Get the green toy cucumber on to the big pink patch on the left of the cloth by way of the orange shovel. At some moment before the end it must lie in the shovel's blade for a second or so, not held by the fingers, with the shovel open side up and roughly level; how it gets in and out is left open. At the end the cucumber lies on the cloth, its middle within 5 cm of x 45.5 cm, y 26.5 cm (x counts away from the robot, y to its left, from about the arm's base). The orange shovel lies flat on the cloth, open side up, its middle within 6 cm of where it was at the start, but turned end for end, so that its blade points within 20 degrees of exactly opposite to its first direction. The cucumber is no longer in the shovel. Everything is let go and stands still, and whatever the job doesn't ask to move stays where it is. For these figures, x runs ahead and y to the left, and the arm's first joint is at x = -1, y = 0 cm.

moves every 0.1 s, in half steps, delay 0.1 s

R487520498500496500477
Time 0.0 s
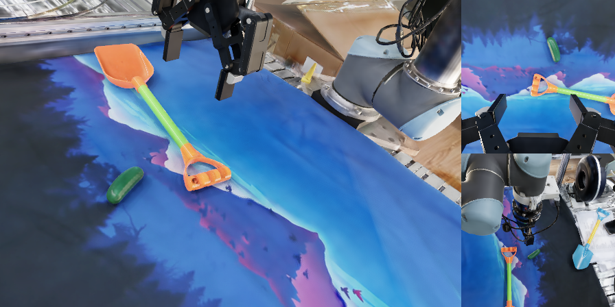C538 R507559351504600500572497431087

R474540498500492500477
R453576496501476503478
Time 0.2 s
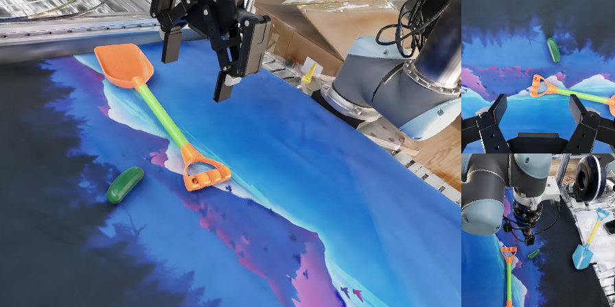C538 R506561351504600500573497432077

R441598497500462504495
R438616498499452506500
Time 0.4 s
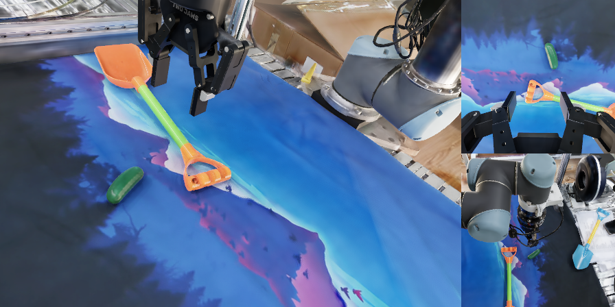C538 R502568351503600500578497438064

R443618498499452506500
R461604498500466504500
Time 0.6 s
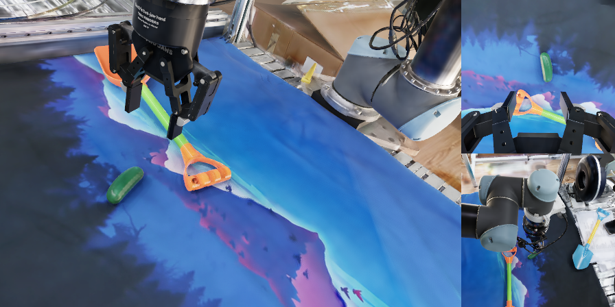C538 R496579350502600500587499450064

R473590500501480503500
R488560501
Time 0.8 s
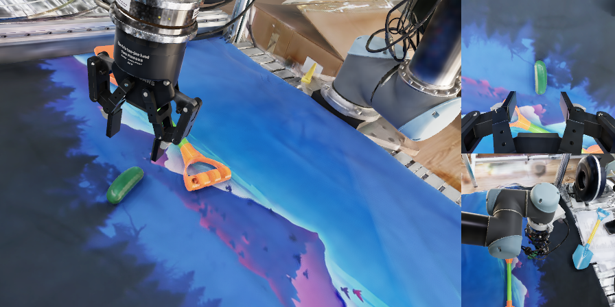C538 R492588350500600500592500460064

R493546501
R497520501
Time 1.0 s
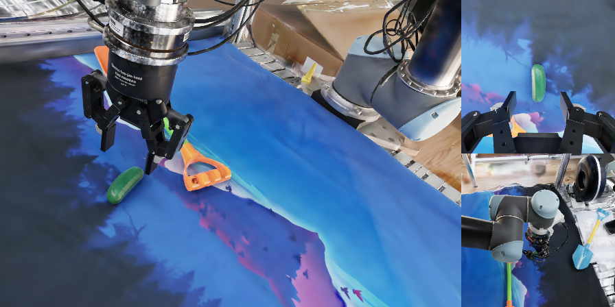C538 R491594350500600500592500462064

R499510502
hold
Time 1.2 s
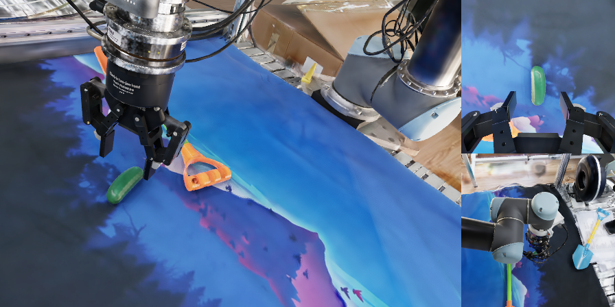C538 R491596350500600500592500462064

hold
R499518502
R499536502
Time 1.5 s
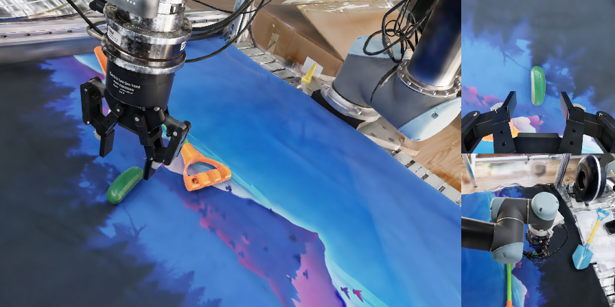C538 R491596350500600500592500462064

R499550502
R499550502
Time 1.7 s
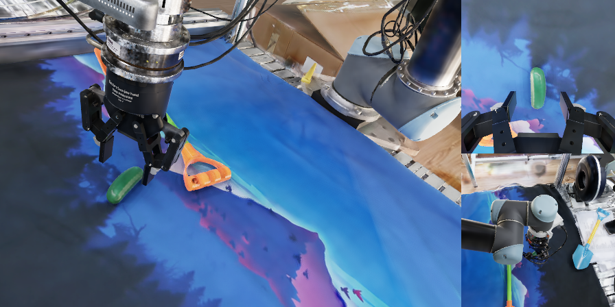C538 R491599350500600500592500462064

R499540502
R500532500
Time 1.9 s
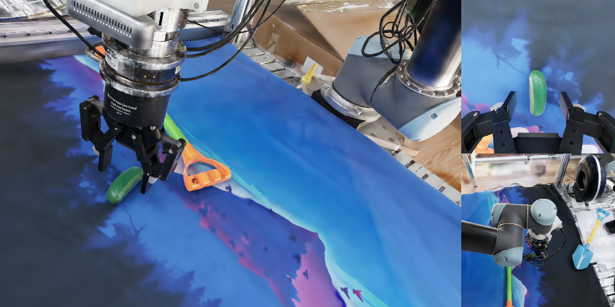C538 R491604350500600500592500462064

R500516500
R500508500
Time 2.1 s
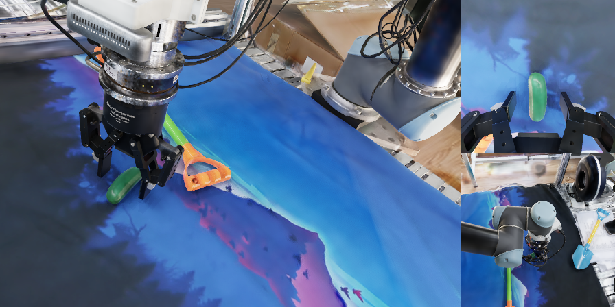C538 R491606350500600500592500462064

hold
hold
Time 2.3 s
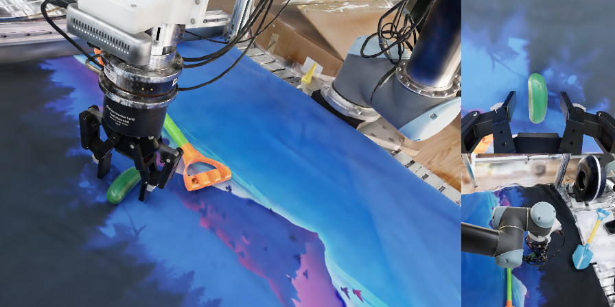C538 R491607350500600500592500462064

R500502500498500499460
R500502500498500499460
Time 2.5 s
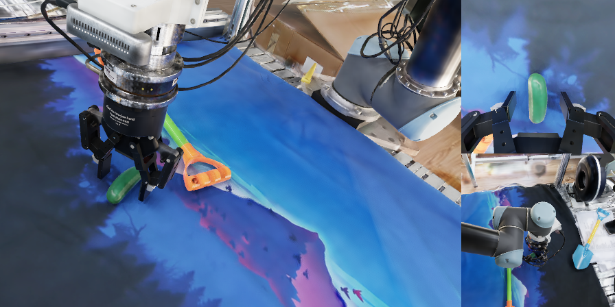C538 R491607350500600500592500462063

R500502500498500499460
R500500500500500500460
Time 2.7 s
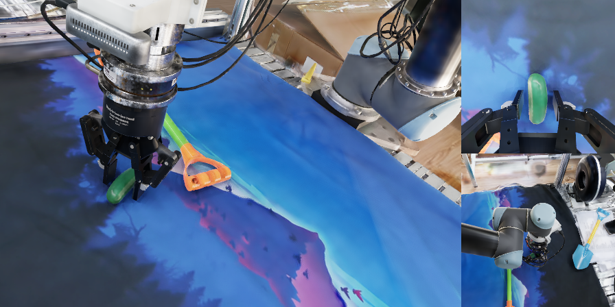C538 R491607350500600500592500462037

R500500500500500500472
R500500500500500500475
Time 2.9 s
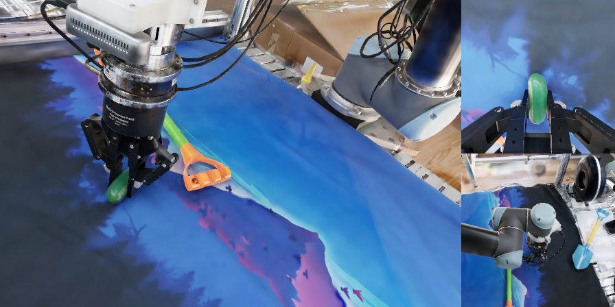C538 R491607350500600500592500462025

R500480500500500500475
R500458500500500500475
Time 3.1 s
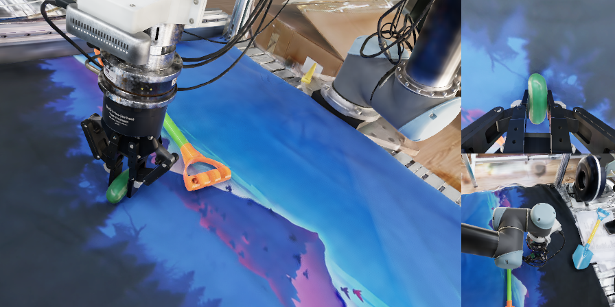C538 R491607350500600500592500462025

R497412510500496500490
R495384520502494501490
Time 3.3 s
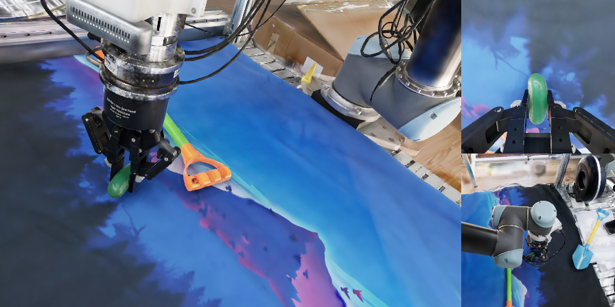C538 R491603351501600500592500462025

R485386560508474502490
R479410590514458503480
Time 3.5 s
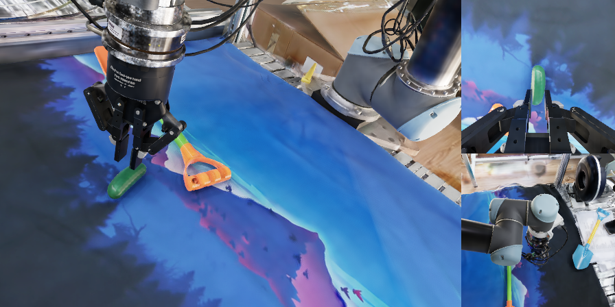C538 R491592353500600501594500465012

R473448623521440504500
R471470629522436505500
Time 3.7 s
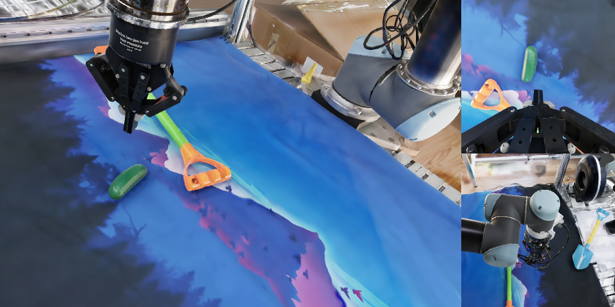C538 R489585362499600506598502480000

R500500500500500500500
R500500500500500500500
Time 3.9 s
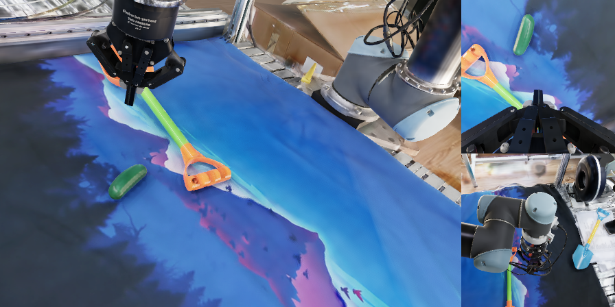C538 R487583372496599512600504497000

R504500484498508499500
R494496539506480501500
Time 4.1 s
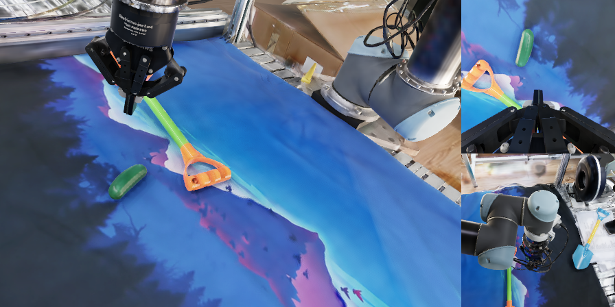C538 R488583369497599510600503491000

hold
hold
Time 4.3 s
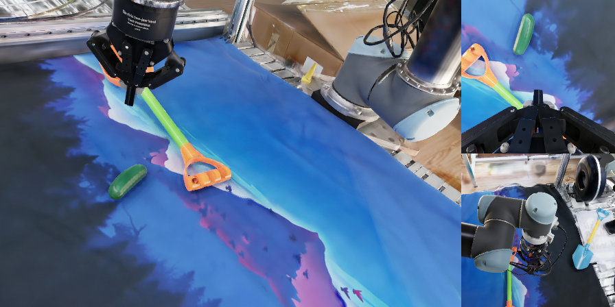C538 R487583371497599511600504495000

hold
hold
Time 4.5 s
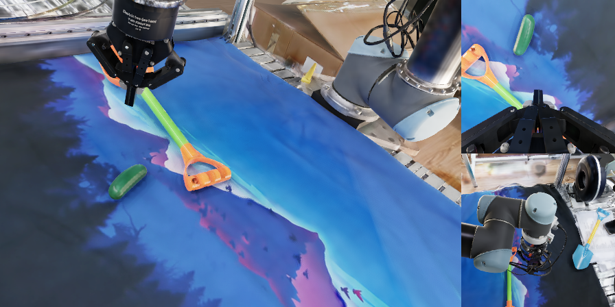C538 R487583371497599511600504496000

R505500478497510501540
R512502454496518500540
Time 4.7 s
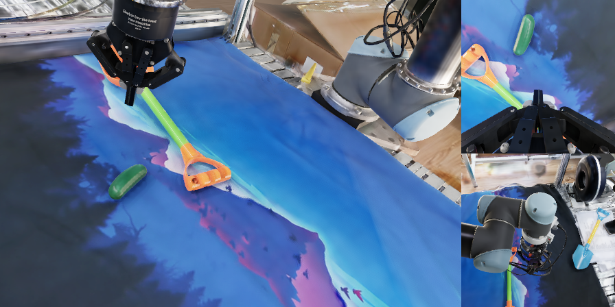C538 R487583371497599511600504495001

R518516420489542499540
R523530406483558498540
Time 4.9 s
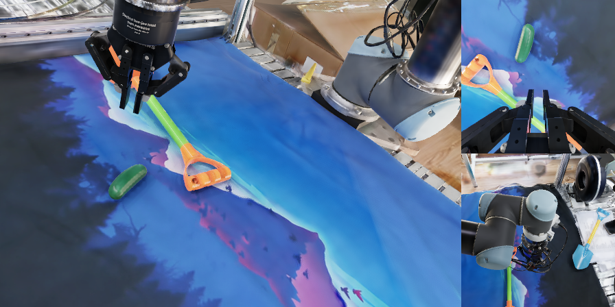C538 R488583366497600509599504487022

R519548418483558498535
R514556442487542500522
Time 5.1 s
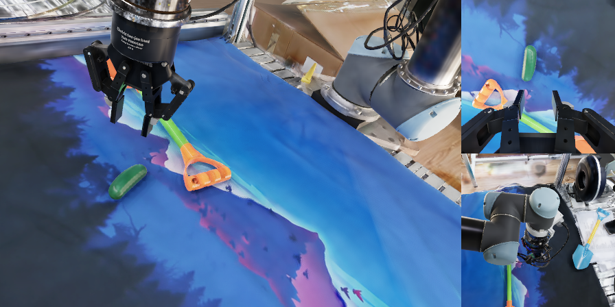C538 R490586358499600504595502468048

R509554473494520499509
R505544487498508499500
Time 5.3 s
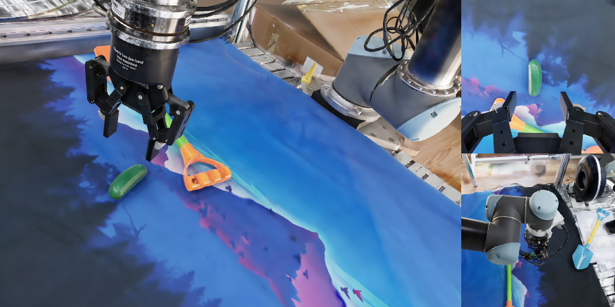C538 R491591353500600501590501457064

R502524496
R501512498
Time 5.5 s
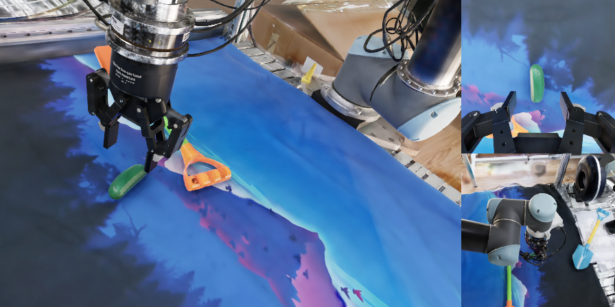C538 R492595352500600500590500455064

hold
hold
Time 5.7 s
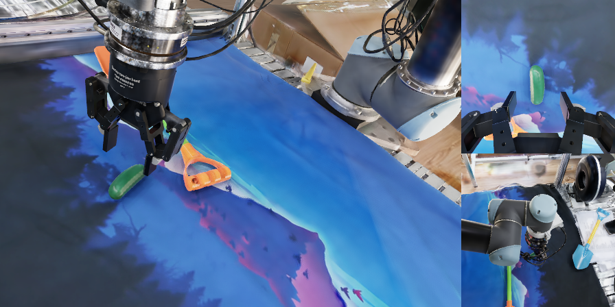C538 R492595352500600500590500455064

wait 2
R501520498
R502538496
R502552496
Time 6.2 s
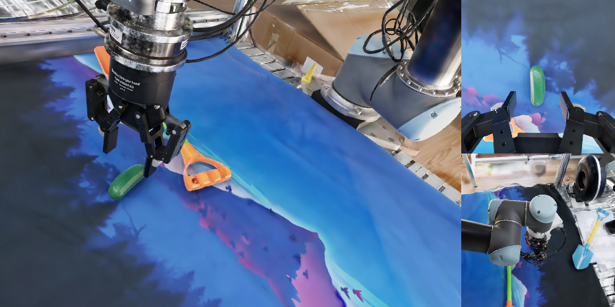C538 R492597352500600500590500455064

R501550498
R500540500
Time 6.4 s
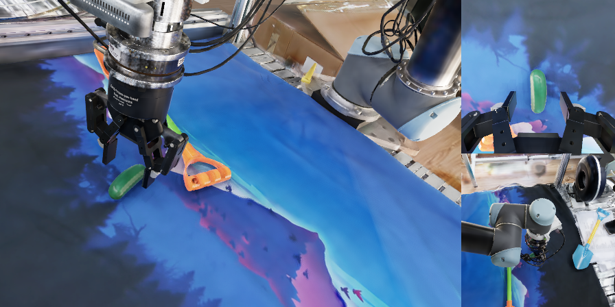C538 R492602352500600500590500455064

R500532500
R500516500
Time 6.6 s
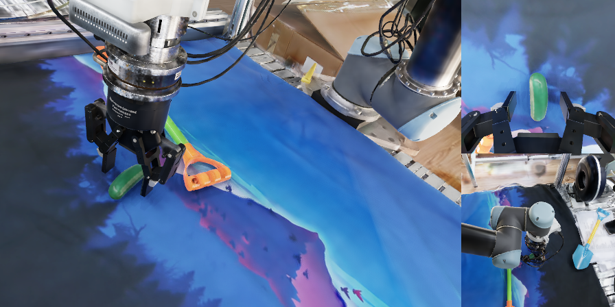C538 R492606352500600500590500455064

R500508500
hold
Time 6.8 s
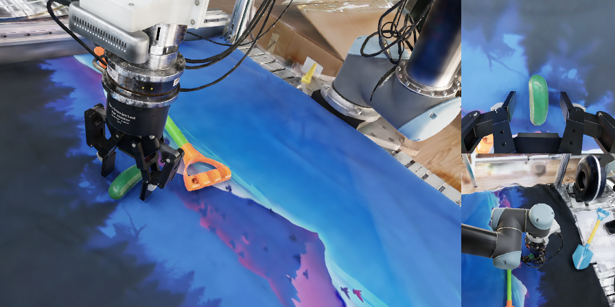C538 R492607352500600500590500455064

hold
R500500500500500500460
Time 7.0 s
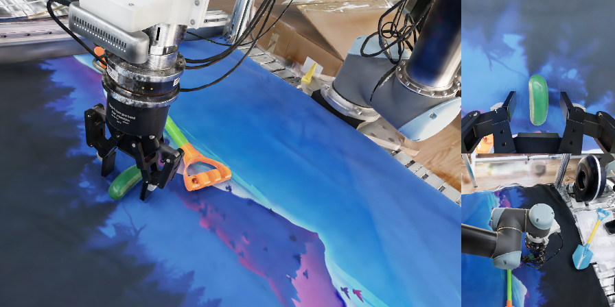C538 R492607352500600500590500455064

R500500500500500500460
R500500500500500500460
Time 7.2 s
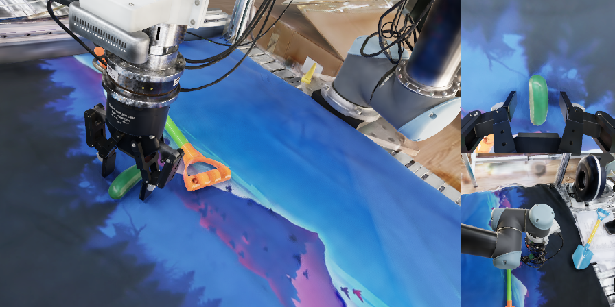C538 R492607352500600500590500455054

R500500500500500500460
R500500500500500500471
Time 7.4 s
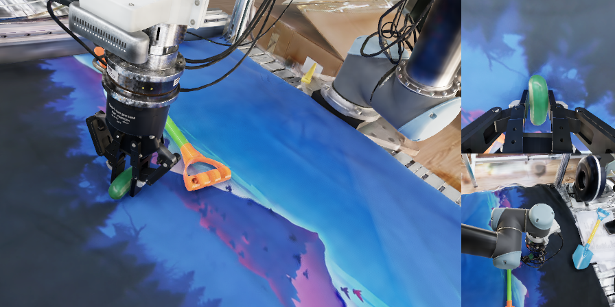C538 R492607352500600500590500455027

R500500500500500500475
R500480500500500500475
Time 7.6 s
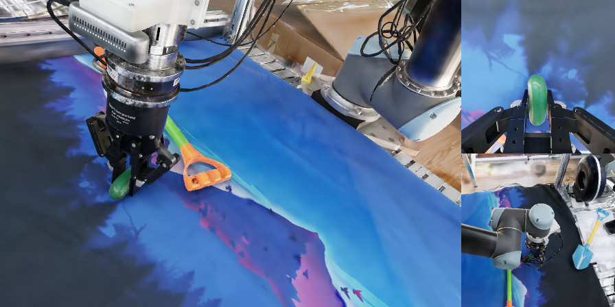C538 R492607352500600500590500455025

R500458500500500500475
R497412510500496500490
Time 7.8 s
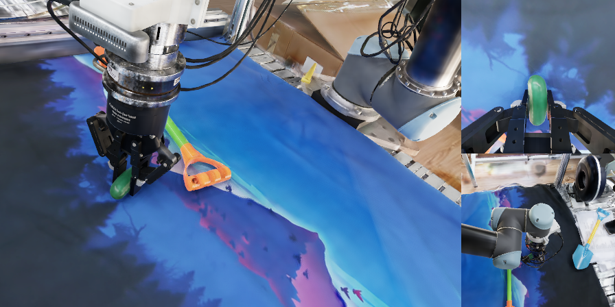C538 R492606352500600501590500455025

R495380520502492501490
R484382559508472502490
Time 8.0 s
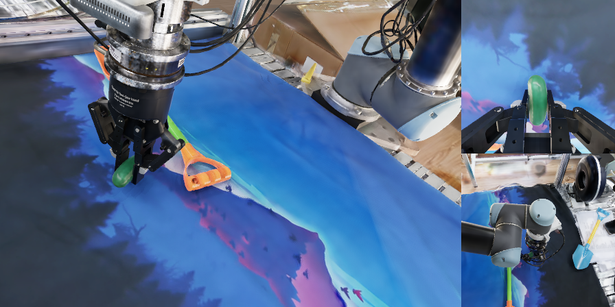C538 R492598353501600501590500457025

R477406589514454503490
R471448620519436503490
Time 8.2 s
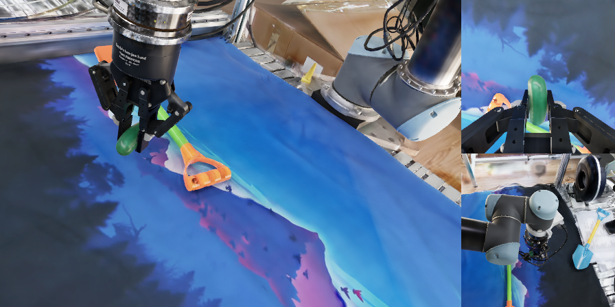C538 R491588358500600504594501465025

R470470626521432504490
R471488633523430503490
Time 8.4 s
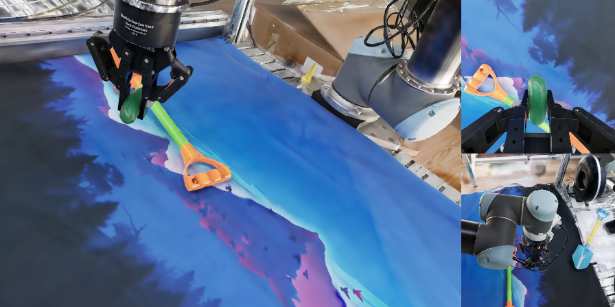C538 R488583369498600510599504485025

R472490631523430503490
R472492631523430503490
